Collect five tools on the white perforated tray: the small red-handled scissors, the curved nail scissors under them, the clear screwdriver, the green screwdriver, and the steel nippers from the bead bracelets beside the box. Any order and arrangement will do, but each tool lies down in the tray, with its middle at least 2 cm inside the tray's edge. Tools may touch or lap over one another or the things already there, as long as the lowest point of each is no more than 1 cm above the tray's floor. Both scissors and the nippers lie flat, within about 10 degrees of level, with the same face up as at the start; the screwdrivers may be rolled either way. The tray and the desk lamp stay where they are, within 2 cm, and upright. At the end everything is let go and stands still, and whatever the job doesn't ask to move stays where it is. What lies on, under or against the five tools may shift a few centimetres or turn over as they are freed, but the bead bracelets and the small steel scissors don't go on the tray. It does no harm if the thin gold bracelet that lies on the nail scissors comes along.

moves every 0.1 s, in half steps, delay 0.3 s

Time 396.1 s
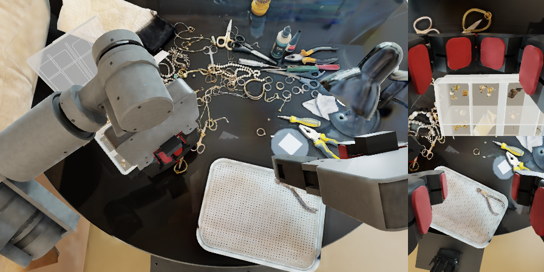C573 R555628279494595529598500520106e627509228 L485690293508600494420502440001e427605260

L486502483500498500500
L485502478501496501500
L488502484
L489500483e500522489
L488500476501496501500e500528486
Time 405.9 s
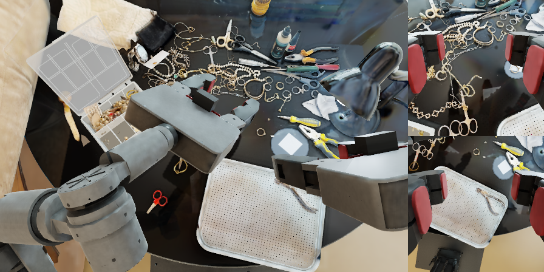C573 R555628279494595529598500520106e627509228 L521658325544567559580500440106e419625249

hold
hold
hold
L506502500e503500500
L521508505500504500500e507500502
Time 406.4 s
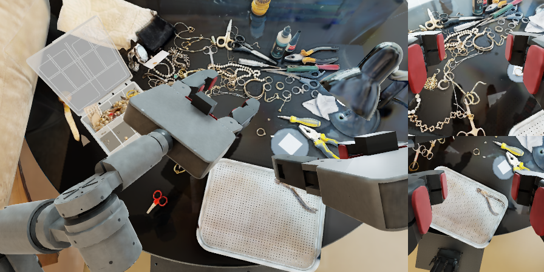C573 R555628279494595529598500520106e627509228 L521658327547563561577504436106e416631244

L542512512503508500500e514498503
L562518518503512500500e520496506
L576522524501516499500e527494508
L587526524503518497500e530492508
L593526527504518496500e534490509
L594528532503518494500e537488509
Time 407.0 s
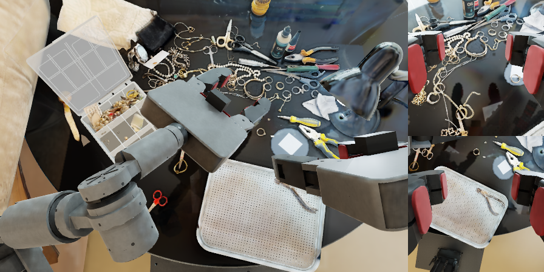C573 R555628279494595529598500520106e627509228 L531662330551562559572505431106e420630245

L594526532504516493500e541488511
L586524534504514493500e539486509
L580518537504514490500e541486508
L571514537506510489500e537486506
L557510537506506489500e534486506
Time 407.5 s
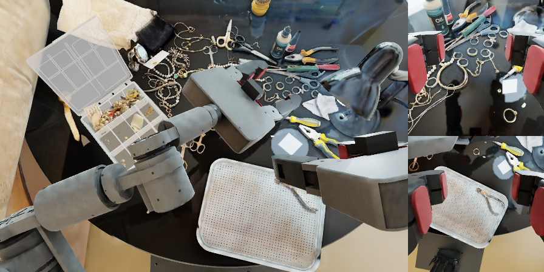C573 R555628279494595529598500520106e627509228 L552668338561558553562505422106e428628247

L547508535506506489500e531488503
L539504532506504492500e528488503
L526502527504502493500e523488503
L517502520503500494500e516494502
L511498512e508496500
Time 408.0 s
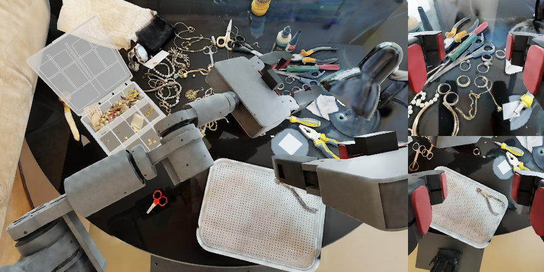C573 R555628279494595529598500520106e627509228 L571673348571549550555504417106e438624249

L504498504e503500500
hold
hold
hold
hold
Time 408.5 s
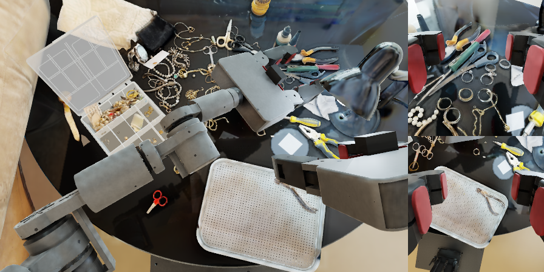C573 R555628279494595529598500520106e627509228 L574673352573546551555504417106e442622249

L498508504501498499482
L497514508501498499482
L495514515501498501484
L495514521501496501490
L497510517500498500518
L497506517500498500482
L492510524500498500493
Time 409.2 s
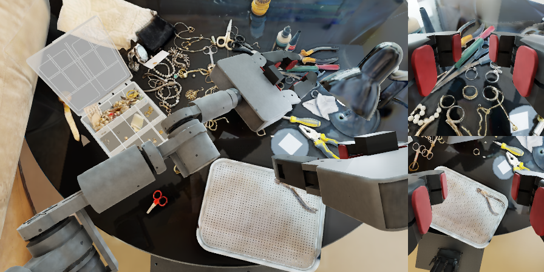C573 R555628279494595529598500520106e627509228 L573676354572546552557505418062e443622249

L492510524501498499522
L494508523501498499490
L495512524500498500500
L495510515500498500515
L497514506499498499494e513500496
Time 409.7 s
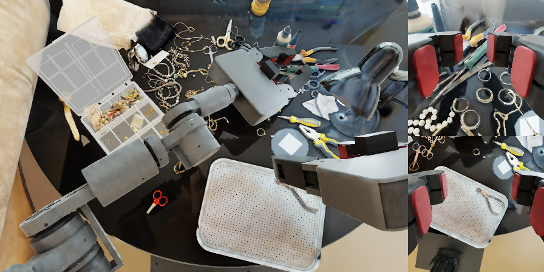C573 R555628279494595529598500520106e627509228 L571678360571545554558505419037e445619250

L501522501
L503520497
L500514500500500500493
L501510499500500500484
L503504497500500500495
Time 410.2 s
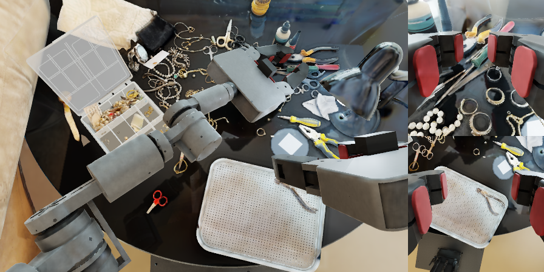C573 R555628279494595529598500520106e627509228 L571682363571545555560505420047e449616251

L502502496
L502500496500500500492
L500502497500500500473
L500502497
L501498499
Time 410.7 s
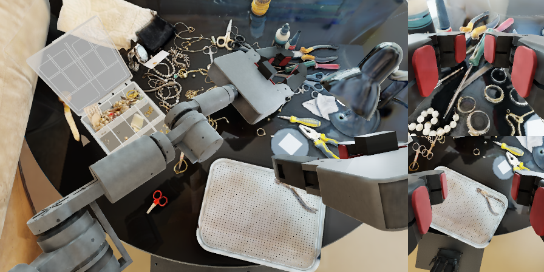C573 R555628279494595529598500520106e627509228 L571683363571544555559505420032e450615251

L500496500
L500488500
L500484500
L499478499
L499470499
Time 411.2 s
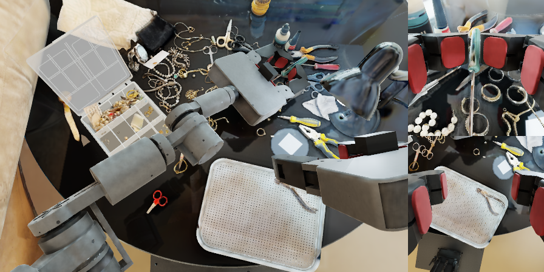C573 R555628279494595529598500520106e627509228 L572683362571545555559506419002e449617250

L497470500
L499470501
L499484501
hold
hold
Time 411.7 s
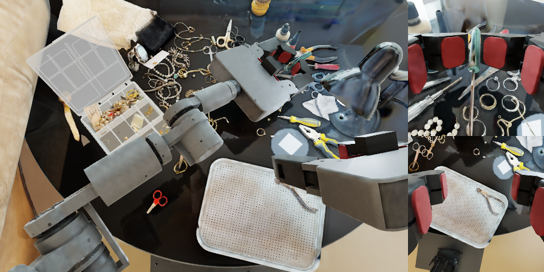C573 R555628279494595529598500520106e627509228 L572675362571544555559505419002e447618250

hold
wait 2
L503502492e499508496
L510504473500502500499e496526484
L514502454501504499499e491544470
L508500442e487560454
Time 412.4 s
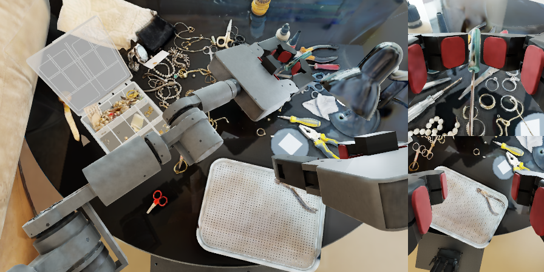C573 R555628279494595529598500520106e627509228 L571674361571545555559505420002e446620249

L495496443502498496499e486568445
L478490454503494494499e483568439
L465488467503492497499e486558439
L461490482501492499499e490542452
L471496489501494499499e494526467
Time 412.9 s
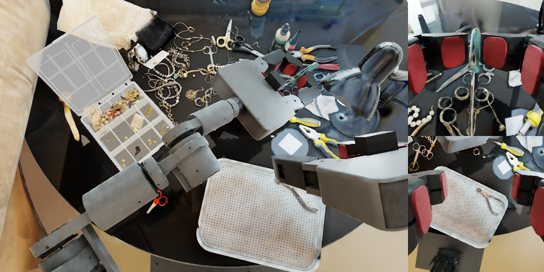C573 R555628279494595529598500520106e627509228 L574673350573542555558505419002e444630241

L487500495e496510487
hold
hold
hold
hold
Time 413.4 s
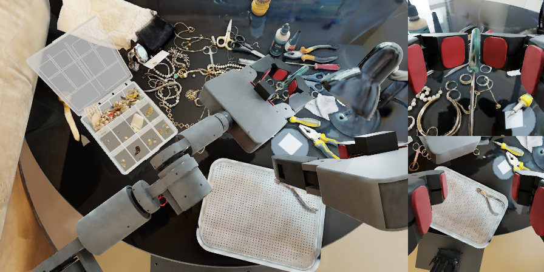C573 R555628279494595529598500520106e627509228 L566671346570540559563505422002e442641230

L500504489e502506490
L501510460e501524463
L500510428503498500499e500542428
L489508408506496500499e498554397
L472502399506492497499e497552375
L457488406503486494499e497542367
L442484425500484494499e500528376
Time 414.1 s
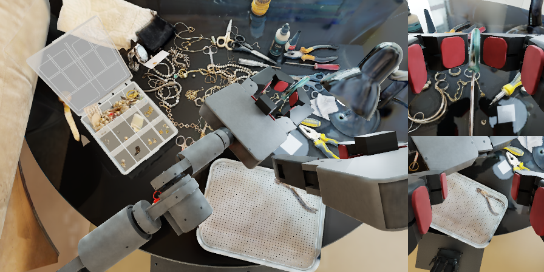C573 R555628279494595529598500520106e627509228 L566671335570538561564507423002e442646220

L443482447499484496499e501514400
L460492467497488497499e500506436
L482498490e499502476
L497504497
hold
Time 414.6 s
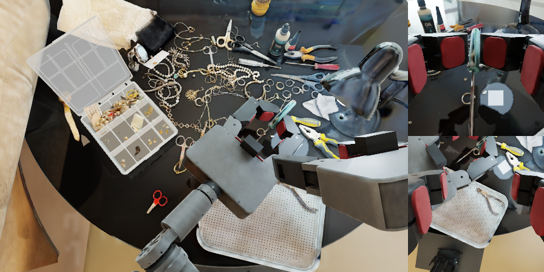C573 R555628279494595529598500520106e627509228 L554667316563534570573505432002e441655192

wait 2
L497502494e497500494
L489508486500496500499e498502472
L477514473500492500499e501500443
L467516460500488500499e502496418
L460518447499486499499e503488400
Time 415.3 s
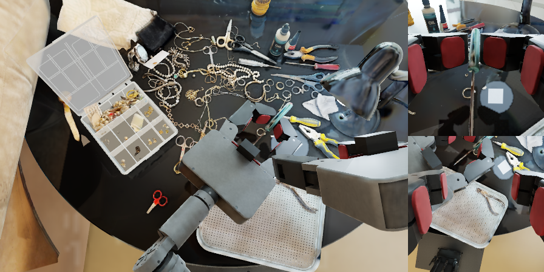C573 R555628279494595529598500520106e627509228 L552667315562534570574505433002e441655189

L455514438500484500499e505480387
L456510431500484500499e505470384
L456502431499486501499e505462390
L462500434499488501499e506458403
L469496444499490501499e504458418
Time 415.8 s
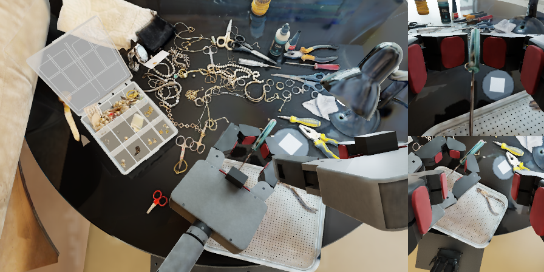C573 R555628279494595529598500520106e627509228 L542671302553534578582504443002e442652164

L475494457499494501499e504464438
L486496474e502478465
L496500490e502492487
hold
hold
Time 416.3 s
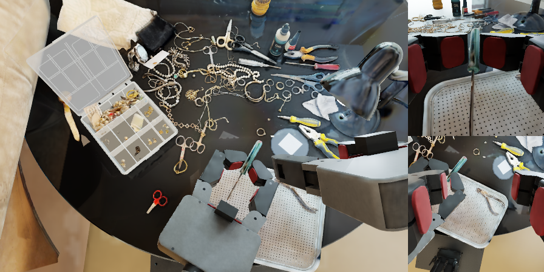C573 R555628279494595529598500520106e627509228 L534670288546535582586504450002e443643143

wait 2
L494500500500498500499e504496496
L483504497499494501499e503490486
L471508489499490501499e499484476
L461508485499488501499e494476467
L457508478500488503499e494470462
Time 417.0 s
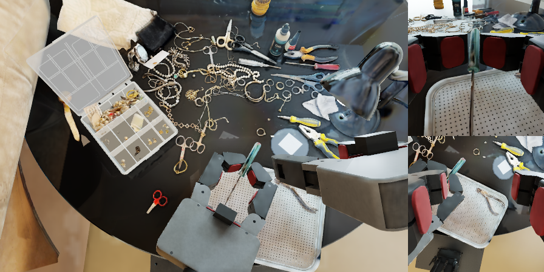C573 R555628279494595529598500520106e627509228 L533669287545535582587504450002e443641141

L460506469501488501499e491464456
L465502464501490501499e491460456
L477500459501492501499e492460457
L487498454e492458460
L497496456e494460465
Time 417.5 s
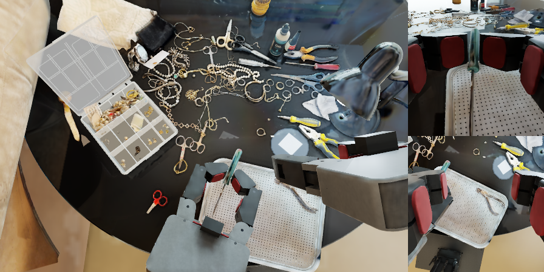C573 R555628279494595529598500520106e627509228 L523671283536536586592504460002e442635132

L504498460e495466472
L506498466e496474479
L505500479e497484489
L503500492e499494496
hold
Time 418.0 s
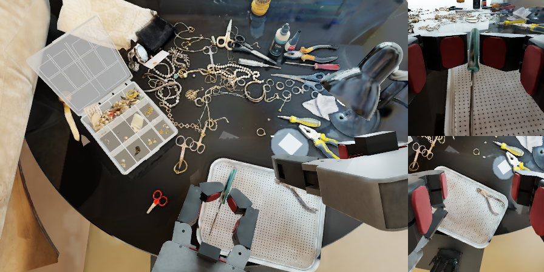C573 R555628279494595529598500520106e627509228 L520671271532536588593505464002e441624122

hold
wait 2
L500512500499498499499
L500524500
L501528499
L500516500
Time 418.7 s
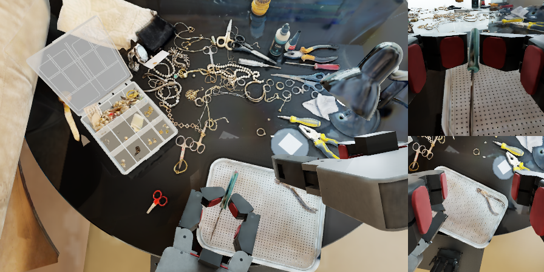C573 R555628279494595529598500520106e627509228 L521672269532536588593505464002e440623121

L499516501
L503524500
L501522499
L500516500
L500514500
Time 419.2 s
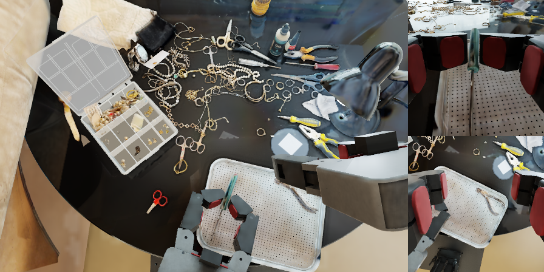C573 R555628279494595529598500520106e627509228 L522678269532536587593504464002e438626123

L499504501501500499540
L499496501501500499540
L500490500500500500540
L501486499499500501540
L500478500500500500540
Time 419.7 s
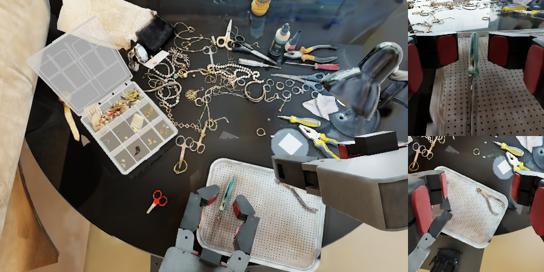C573 R555628279494595529598500520106e627509228 L521681269532536588593504464031e436629125

L500474500499500499528
L500464500500500500514
L500456500
L500454500
L501454499
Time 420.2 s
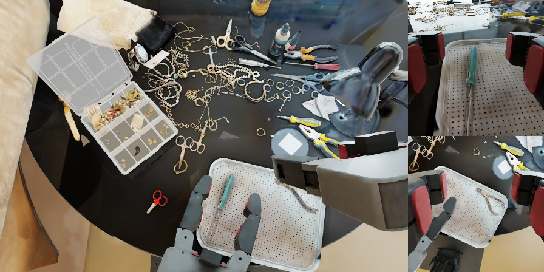C573 R555628279494595529598500520106e627509228 L521675269532536588593504464105e438625123

L501476499
L499496499
hold
hold
hold
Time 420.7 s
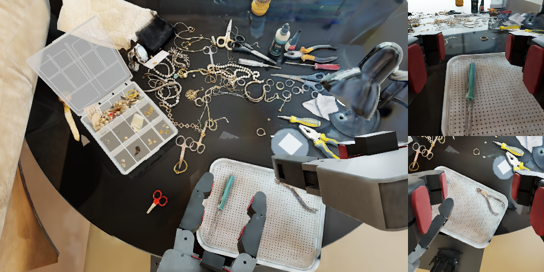C573 R555628279494595529598500520106e627509228 L522665269532535588593504464106e442618118

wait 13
L496498496499500499500e493500498
L486494483499498493500e462510498
L470492468500496489500e424524501
L453488462502496484500e394530508
L443484461503496483500e377532519
L436480468503494480500e376530530
L435482473503494483500e385522539
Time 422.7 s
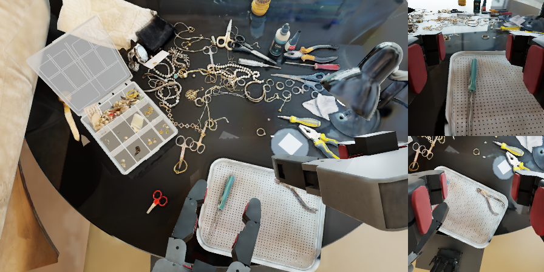C573 R555628279494595529598500520106e627509228 L517664264533534588594498466106e431621119

L447484485503496486500e410516536
L465490492502498490500e443508524
L489494497e479502509
L499498499
hold
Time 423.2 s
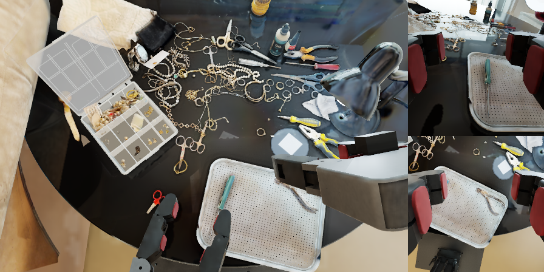C573 R555628279494595529598500520106e627509228 L501661257533527590594484470106e404627126

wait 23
L494506497e494500503
L483520488503502503500e471498511
L466532482504504504500e447496523
L454538481506506503500e429492532
L445536480508506503500e421490542
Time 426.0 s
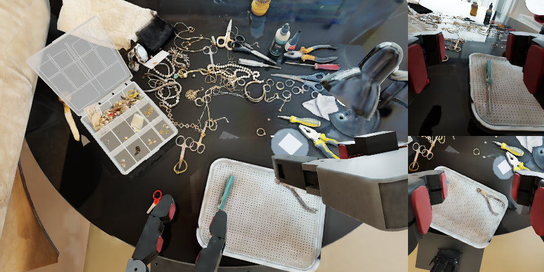C573 R555628279494595529598500520106e627509228 L500661256534527590594483470106e399627128

L444528485511508503500e423488547
L448520492510508502500e430484545
L458510496508508500500e445486538
L475504499506506500500e467490526
L492500500e488496511
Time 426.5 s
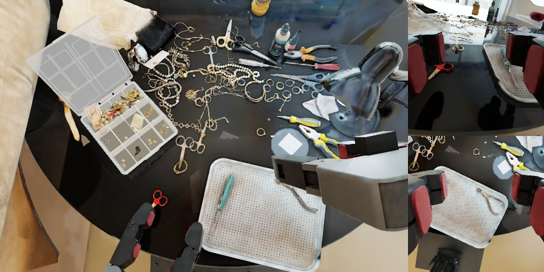C573 R555628279494595529598500520106e627509228 L486670252538521590593488464106e382625137

hold
hold
hold
hold
L508506506
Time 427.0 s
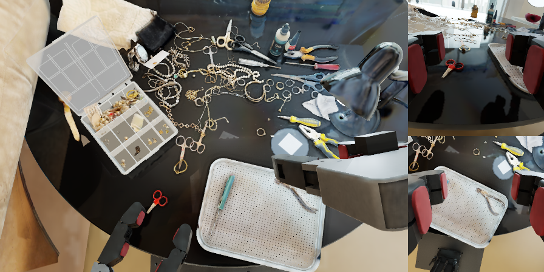C573 R555628279494595529598500520106e627509228 L482671252541518590591489461106e376623142

L518510510500498500500
L522510512
L521510513499498499500
L521512513e533512482
L521514513497498500500e536510480
L522514512
L515508507
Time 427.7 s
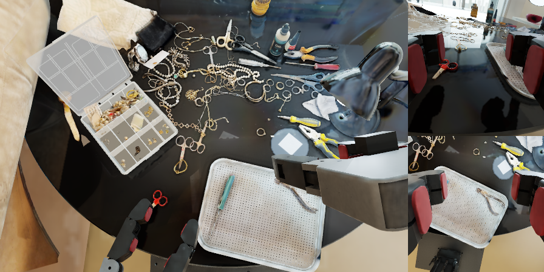C573 R555628279494595529598500520106e627509228 L486673255540518590592489462106e381626140

L508514503
L504524502
L503516503
L500512503e511504495
L499518501e511504495
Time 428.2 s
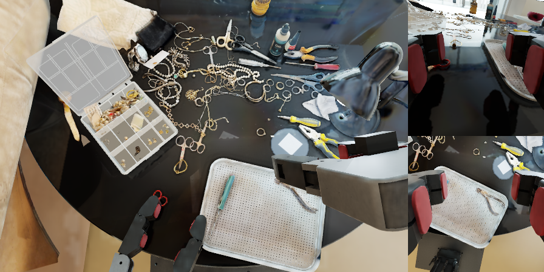C573 R555628279494595529598500520106e627509228 L490676257539519590592488463106e386629138

L500514500
L500506500
L495504489499494499500
L489504477499488499500
L493502481500490500500
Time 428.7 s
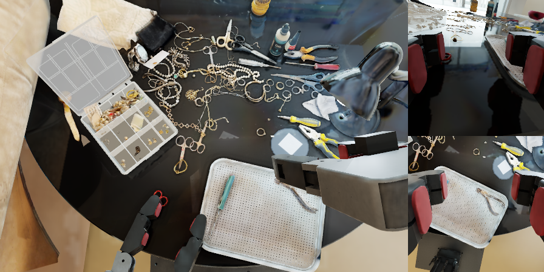C573 R555628279494595529598500520106e627509228 L490680257539519590592490463106e389630138

L492500483500492497500
L489502477500492497500
L488502476500492500500
L489502480
L491502479499494499500
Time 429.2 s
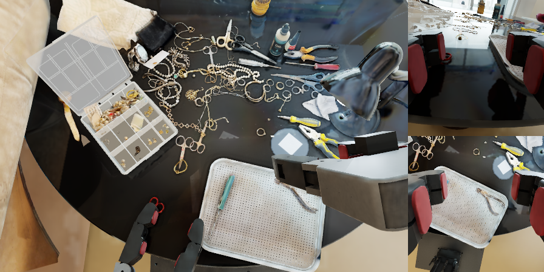C573 R555628279494595529598500520106e627509228 L488680253532518593595490470106e394630134

L488502476499492499500
L486502474499492499500e510500493
L489502477501494499500e509502497
L489502477501494499500
L488502476499492499500
